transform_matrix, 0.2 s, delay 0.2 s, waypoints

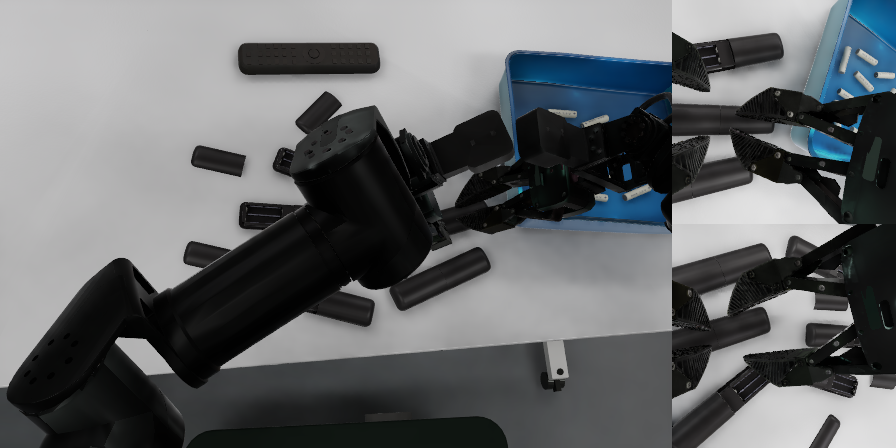R 448 -84 51, 2 53 -85, 100 -5 0, 14. L 447 -42 49, 14 -49 -86, -96 -28 0, 43. Camera 161 220 872, 31 -16 -94, -6 -99 14
right matrix: 0.048 0.999 0.025 0.448 0.848 -0.054 0.527 -0.084 0.527 -0.004 -0.850 0.051; gripper: 0.014
left matrix: 0.240 -0.960 0.141 0.447 -0.827 -0.279 -0.488 -0.042 0.508 0.001 -0.861 0.049; gripper: 0.043

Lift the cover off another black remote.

right matrix: 0.038 0.999 0.020 0.449 0.844 -0.043 0.535 -0.084 0.535 -0.004 -0.845 0.051
left matrix: 0.232 -0.963 0.134 0.441 -0.828 -0.268 -0.493 -0.045 0.510 0.003 -0.860 0.049; gripper: 0.044
